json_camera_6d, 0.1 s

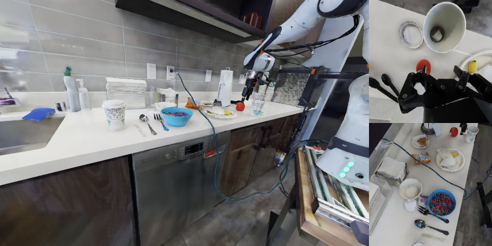R 477 -175 1003, -14 90 42, -69 21 -69, 88. Camera 259, 8 -93 -36
{"arm": {"position": [0.477, -0.175, 1.003], "rotation": [0.708, 0.382, -0.594, -0.693, 0.213, -0.689], "gripper": 0.088}}

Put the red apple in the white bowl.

{"arm": {"position": [0.489, -0.190, 1.030], "rotation": [0.657, 0.474, -0.586, -0.729, 0.199, -0.655], "gripper": 0.088}}
